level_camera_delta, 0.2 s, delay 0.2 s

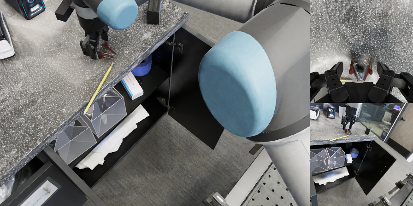R -163 736 578, 0 100 0, 34 0 94, 66. Camera 1154, 0 88 47, 100 0 0

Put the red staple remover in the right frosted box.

R501506499500500500499
